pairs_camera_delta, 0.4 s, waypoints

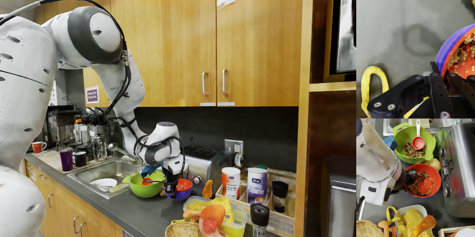R -19 340 777, 8 94 34, 24 -35 91, 7. Camera 489, -3 -100 -9

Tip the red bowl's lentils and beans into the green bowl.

position x=-9 y=-21 z=-13 rotation rx=-0.3 ry=+0.7 rz=-0.4 grip=-7
